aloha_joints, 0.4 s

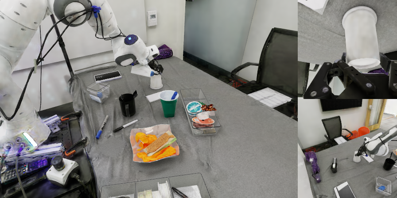R joints -7 45 27 -110 25 190 -51, 718 202 101, 53 31 -79, -50 87 0, 69. Camera 242 -737 606, 33 76 -56, 90 -44 -6
[-0.123, 0.792, 0.471, -1.927, 0.438, 3.324, -0.894, 0.82]

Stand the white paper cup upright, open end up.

[-0.126, 0.825, 0.473, -1.918, 0.422, 3.344, -0.894, 0.82]
